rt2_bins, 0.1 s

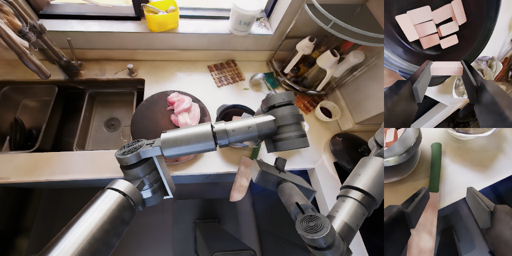R 348 -134 82, 53 -24 -81, -41 -91 0, 44. L 477 -91 119, 22 -27 -94, 78 -53 34, 33. Camera 249 172 654, 40 -6 -92, -4 -100 5

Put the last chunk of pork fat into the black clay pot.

0 128 128 128 128 128 128 115 128 128 124 130 128 129 154
